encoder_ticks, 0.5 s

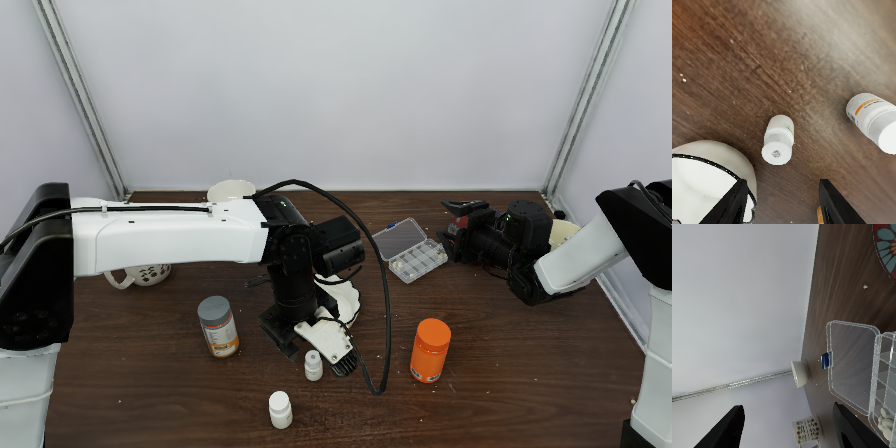R joints 15 112 44 59 -18 96, 470 -222 121, 83 54 -15, -20 3 -98, 63. L joints -61 117 97 -67 0 76, 199 46 85, 3 -6 -100, -68 73 -6, 50. Camera -193 -8 648, 78 1 -63, 1 -100 0
2214,3324,2553,2718,1843,3137,63,1356,3377,3151,1291,2047,2915,50

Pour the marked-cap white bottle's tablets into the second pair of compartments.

2214,3324,2553,2719,1843,3137,63,1350,3389,3177,1298,2045,2955,50
